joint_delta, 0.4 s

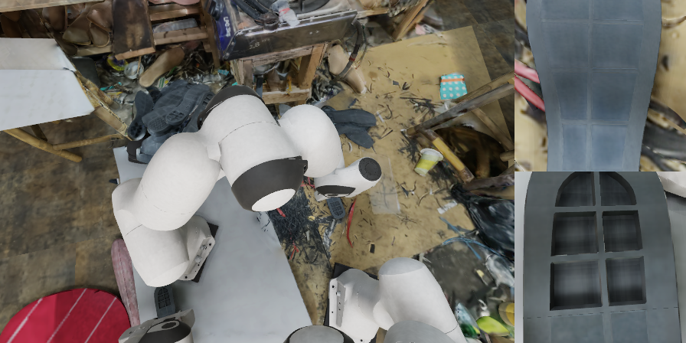R joints 123 39 -8 -107 -4 147 132, -259 273 107, 11 7 -99, 55 -84 0, 63. L joints -41 39 -13 -118 20 155 -59, 323 -172 72, 0 -1 -100, 56 -83 1, 78. Camera 41 66 922, 30 10 -95, 30 -95 0

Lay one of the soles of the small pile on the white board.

R494519505514504506497492
